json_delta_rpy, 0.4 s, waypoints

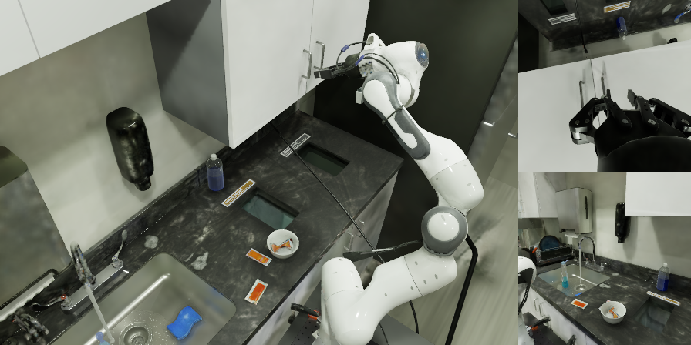R 381 -491 624, 86 -6 -50, 17 97 16, 46. Camera -178 678 1419, 41 -59 -70, -82 -57 0

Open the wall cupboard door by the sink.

{"arm": {"position": {"x": 7.1, "y": -32.0, "z": 25.4}, "rotation": {"roll": -8.9, "pitch": 4.0, "yaw": -0.9}}}
